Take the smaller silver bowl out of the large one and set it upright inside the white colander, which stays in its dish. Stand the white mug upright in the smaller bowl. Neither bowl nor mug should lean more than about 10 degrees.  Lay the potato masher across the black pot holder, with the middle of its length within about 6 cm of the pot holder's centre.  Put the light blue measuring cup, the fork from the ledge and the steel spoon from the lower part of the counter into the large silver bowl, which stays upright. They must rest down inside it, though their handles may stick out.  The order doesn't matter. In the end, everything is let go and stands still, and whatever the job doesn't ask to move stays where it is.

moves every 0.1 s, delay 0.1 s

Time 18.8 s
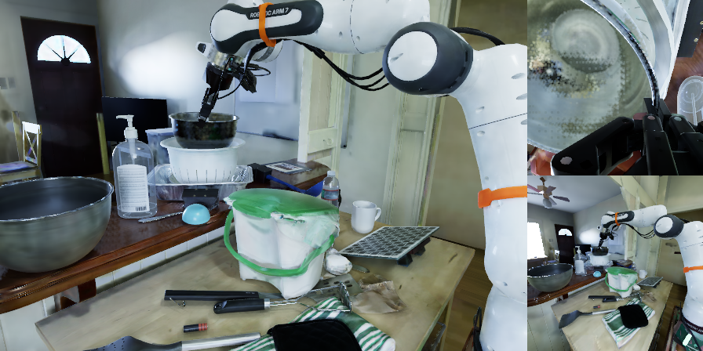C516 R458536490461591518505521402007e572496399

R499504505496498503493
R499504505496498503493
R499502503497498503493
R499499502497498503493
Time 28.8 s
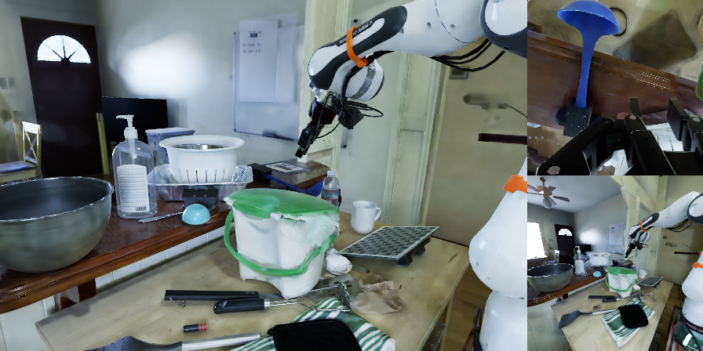C516 R534558500465590527454509412032e601480374

R535510506501511503500
R540512507501512503500
R533509506502510502500
R534510507502510502500
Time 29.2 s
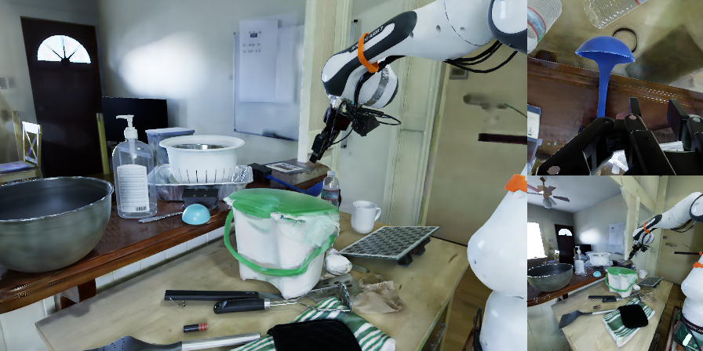C516 R545562502466590529446507416032e603479372

R535511507502511503500
R539513509501512503500
R533510508502510502500
R534511509502509502500
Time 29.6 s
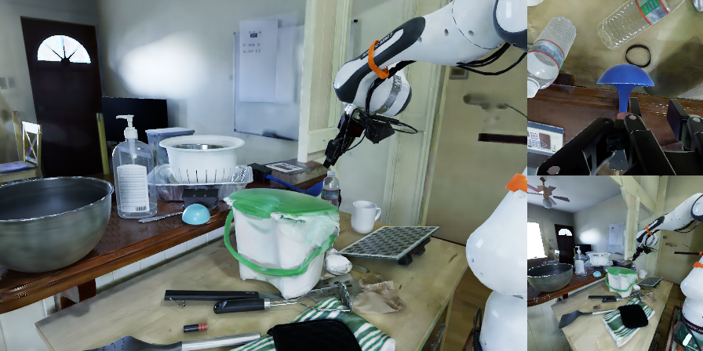C516 R556567503467589531437505422032e605479371

R534512509502509502500
R538515510502510502500
R532512509502508501500
R532515511502508501500
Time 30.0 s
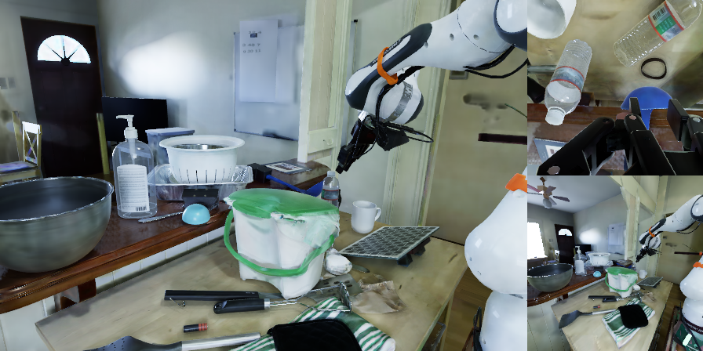C516 R567571505469589534431503428032e606479372

R533517513502509501500
R537521515502510502500
R530519514502508501500
R529523517502508500500
